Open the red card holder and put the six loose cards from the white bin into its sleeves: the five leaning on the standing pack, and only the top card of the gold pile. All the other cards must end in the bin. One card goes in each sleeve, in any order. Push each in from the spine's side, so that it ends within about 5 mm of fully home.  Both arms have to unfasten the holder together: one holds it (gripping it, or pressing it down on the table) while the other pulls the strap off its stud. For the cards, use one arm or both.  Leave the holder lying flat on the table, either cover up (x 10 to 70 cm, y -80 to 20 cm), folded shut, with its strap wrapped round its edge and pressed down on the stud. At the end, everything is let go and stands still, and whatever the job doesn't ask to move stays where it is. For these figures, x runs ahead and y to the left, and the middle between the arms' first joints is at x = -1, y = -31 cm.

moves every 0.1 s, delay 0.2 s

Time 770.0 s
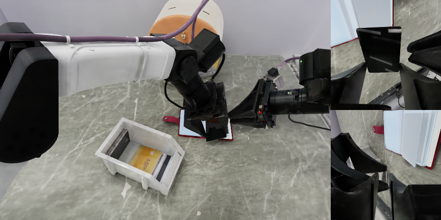C548 R544604336428555541558581493019 L536611329555584505583446486054

R495510505
R497510504
R498509503
R500507502
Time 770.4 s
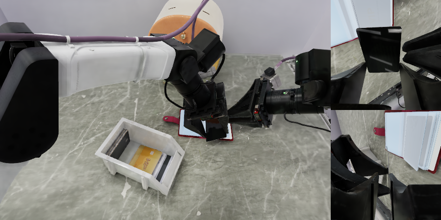C548 R543605337428555542558581493019 L536611329555584505583446486054

R500507502
R500507501
R500507501
R500506500
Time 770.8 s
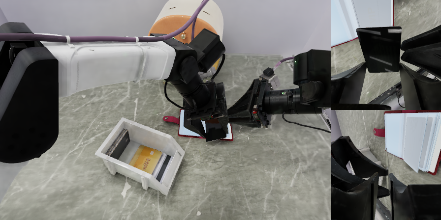C548 R543605338428555542558581493019 L536611329555584505583447486054

R500504500
hold
hold
hold
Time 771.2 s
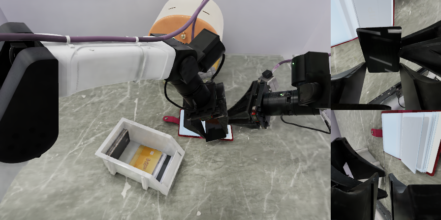C548 R543607338428556542558581491019 L536611329554584505583447486054

R500500500500500500495
R500500500500500500495
R500500500500500500491
R500500500500500500492
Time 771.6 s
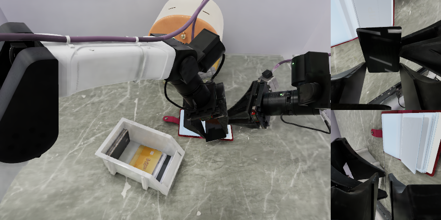C548 R543607338428556542558581492015 L536611329554584505583447486054

R500500500500500500493
R500500500500500500495
R500500500500500501495
hold
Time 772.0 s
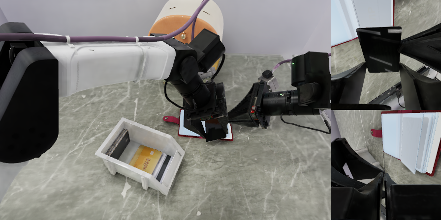C548 R543607338428556542558581491003 L536611329554584505583447486054

R499498500
R499498500
R499498500
R499498500501499501505
hold
hold
R499498500
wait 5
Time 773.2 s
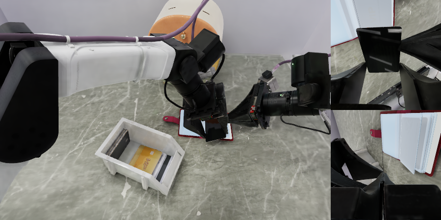C548 R543607338428556542558581491000 L536611329554584505583447486054

hold
L501500500500500499514
L501500500500500499513
L501500500500500499510
R502502500
R503502500
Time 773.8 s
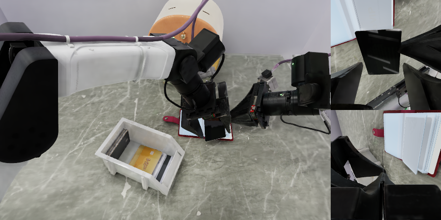C548 R542606338427554541556582493000 L536611329555584505583447486066

R503502500
R502502500
R502502500 L499501499
R502502500 L492494497
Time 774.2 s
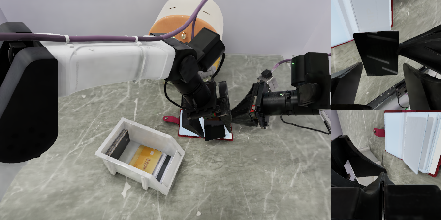C548 R542606338426554541556582493000 L537610329556583505583446485066

R502502500 L485485496
R502502500 L482480501501497499500
R502502500 L482477507503495497500
L483486520506490494509
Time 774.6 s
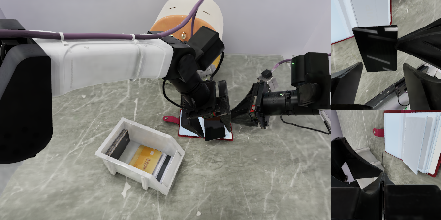C548 R542607338427554541557582493000 L535606328557582506582445485066

L487494532509486490509
L491500540511482488513
L495501545513480486507
R504503509 L498496549516479485511
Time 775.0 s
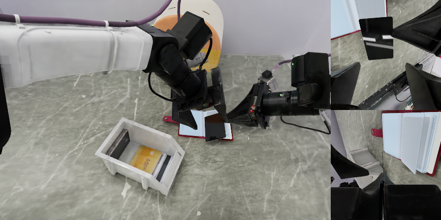C548 R543607338428555541557581492000 L530602332562577514579439488076

R509507517 L499491551517478484507
R512511526 L500489549517479484509
R514510532 L500489546515480485505
R510504525503499501500 L500491536512485489500
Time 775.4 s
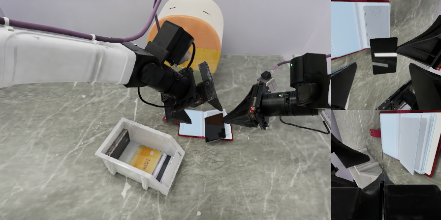C548 R544610340428556540558581490000 L529603341567566533572431493088

R508501522503498502500 L500495528508489492500
R506501519503498502500 L499498521505492495500
R506501520503498502500 L498502516503493497500
R505500517503498503500 L496507513501494499500
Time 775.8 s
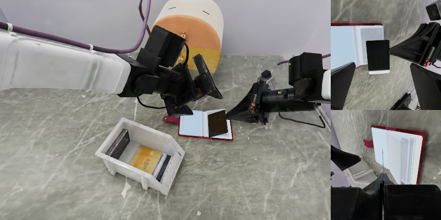C548 R547613346429557541559580490000 L530601347570557544566425492091

R502497511503498503500 L496512512501494500500
R500495508502498503500 L496515511500495501500
R499493506502498503500 L496518510500495501500
R499493506502498503500 L496520510499495501500
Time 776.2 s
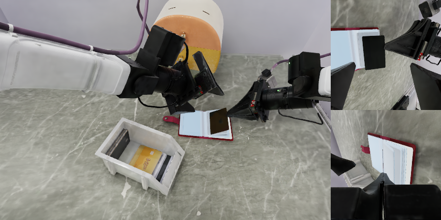C548 R549615349429557541559580489000 L531600348570554546564424491091

R499494506502498503500 L497524509499495501500
R498494505502498503500 L497525509499495502500
R498495504502498503500 L497525509499495502500
R499497502501498502500 L496525509498495503500
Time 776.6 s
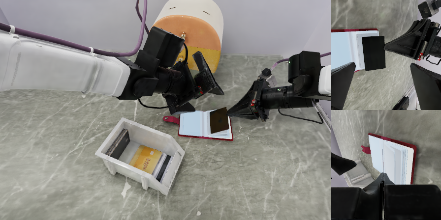C548 R549614350429557541558581490000 L531600348571553546563423491091

R500498501 L496525508498496503500
L496526507497496503500
L496526507497496503500
L496526507497496503500
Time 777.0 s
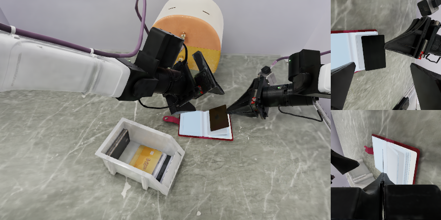C548 R549613351427555541557582492000 L531600348571552547563423490091

L496525506497496503500
L496519505497497503500
L497509504
L498500503
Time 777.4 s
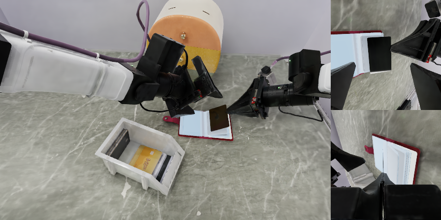C548 R549613350427555541557582492000 L531606349569555547565425494091

L500496502
L501496501
L501496500
L501496500
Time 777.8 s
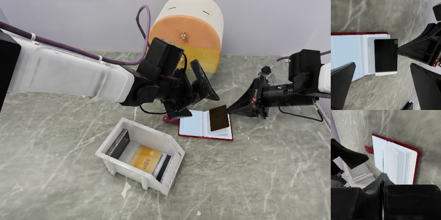C548 R549613350427555541557582492000 L530607350568556548566425495091

L501496500
L501496500
L501496500
L501496500
L501496500
R497502501501501500490 L499499501
R495503502 L497503503500499500500
R493504502 L496506504
R492505501 L494509504499498501500
R489507500 L495512503
R487509499 L496515501498499502500
R488511499 L497517499497500502500
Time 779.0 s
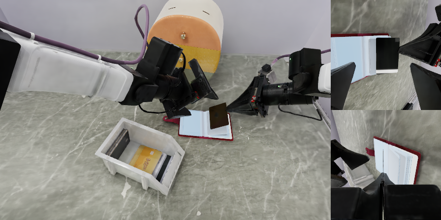C548 R548612352427553542557582495000 L529607351567556548566425496091

R489512499497502499500 L498520499497500503500
R492513498497502499500 L498519499497500502500
R492513498497502499500 L498519499497500503500
R491513498497502499500 L498518499497500502500
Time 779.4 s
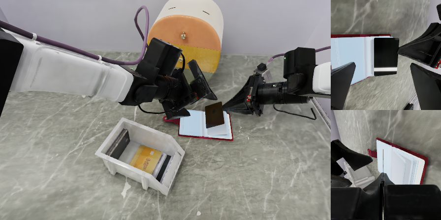C548 R545612353426553542556582495000 L529610351567557548567426497091

R493512498497502499500 L498516499498500502500
R494511497497502499500 L498514500
R496511497497502499500 L498511500
R498510497497502499500 L498510500
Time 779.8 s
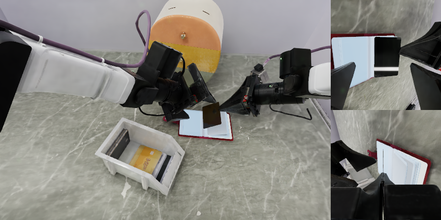C548 R544613353426553542556582495000 L528612351566558547567426497091

R497511496497502499500 L498510500
R497510496497502499500 L498510500
R498509496497502499500 L498509500
R498505498 L499507499
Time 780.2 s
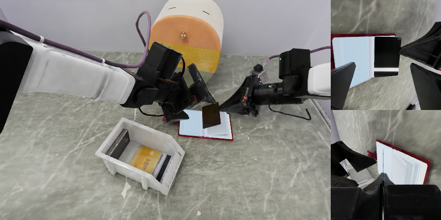C548 R543614353427553542557582494000 L528612351566559547568426498091

L500503499
hold
hold
hold
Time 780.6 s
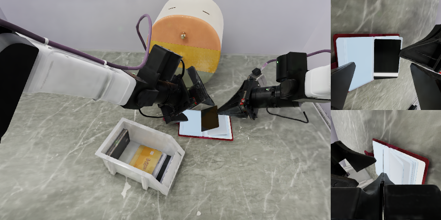C548 R543616352428555542557582492000 L528614351565560547568427498091

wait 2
R500500499
R499501499
R499502499501499500500
R499502499
R499502500
R498502500
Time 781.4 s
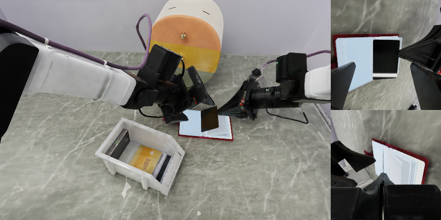C548 R543616352428555542557582491000 L528614351565559547568427498091

R498503499
R498503499501498500500
R499503500
R500502500
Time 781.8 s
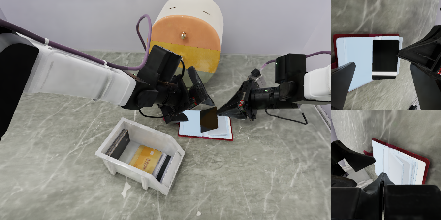C548 R542617352428555542557582492000 L528614351565560547568427498091

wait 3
R498501500
R497501501
R496502501
R495502501
R494502500
R494502500
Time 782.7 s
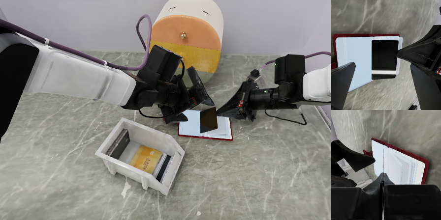C548 R542617352427554542557582494000 L528614351565560547568427498091

R494502500
R493503500
R492503500
R492503500
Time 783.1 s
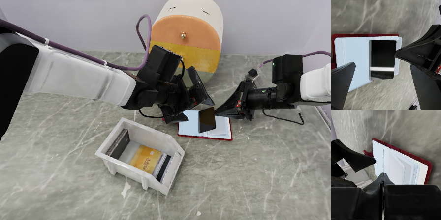C548 R541617352427554542557582495000 L528614351565559547568427498091

R494503500
R496503499
R497503499
R497503499
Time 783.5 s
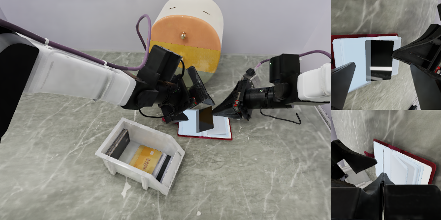C548 R539617352427554542557582495000 L528614351565559547568427498091

R498503499
R499503499
R499503498 L499501499
R500503498 L499501499
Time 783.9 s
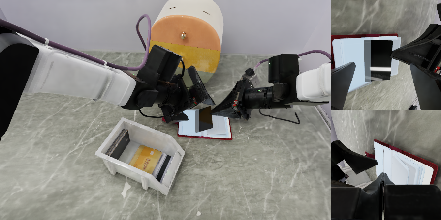C548 R539617353427554542557582495000 L528614351566559547568426498091

R500503498 L499501499
R500503498 L499501499
R500503498
R500503498 L499501499
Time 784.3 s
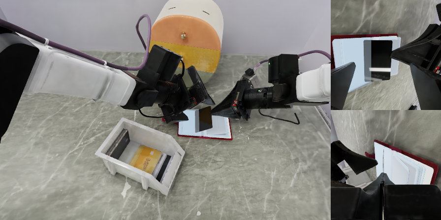C548 R538617353427553542557582495000 L528614351566559547568426498091

R500502498
R500502498 L499501499
R500502498
R500502498
R498503498499500502500
R496503498499500504500
R495503498500500506500
R494504498500500507500
R493503498500500508500
R493502499500499509500
R493501499500499509500
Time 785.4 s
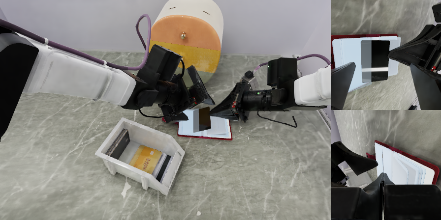C548 R537618353425550543553585494000 L528614351565559547568427498091

R493500499501499509500 L499502499
R493499499501499508500 L499501500
R493499499502499508500 L500500500
R492498500502498507500
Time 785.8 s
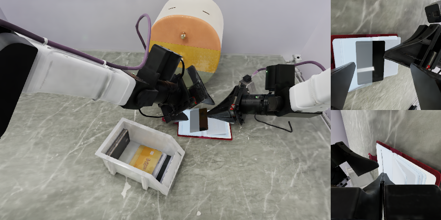C548 R536620352422544544546588493000 L528613351565559547568427498091

R492498500502498507500
R492497501502498507500
R492497501502499507500
R492496501502499507500
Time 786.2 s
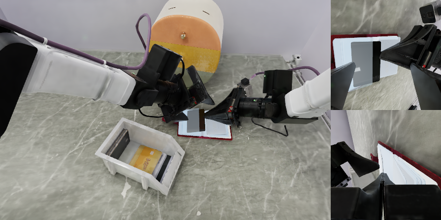C548 R534621352419540543541591494000 L528613351565559547568427498091

R492496501502499508500
R495496501502499506500
R498496501502499504500
R498496501503498503500
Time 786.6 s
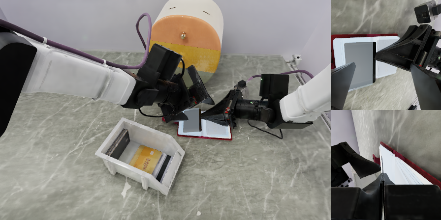C548 R532621352417535544536593493000 L528613351565560547568427498091

R498496501503498502500
R498496501503498502500
R498496501503498502500
R498496501503498502500
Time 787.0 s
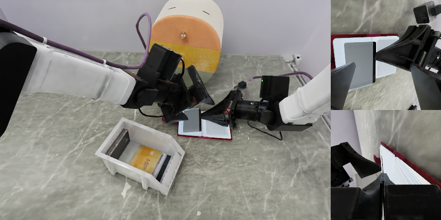C548 R532621352417534544535593493000 L528613351565560547568427498091

R498496501502498502500
R498496501502498502500
R498496501502498502500
R498496501502498502500
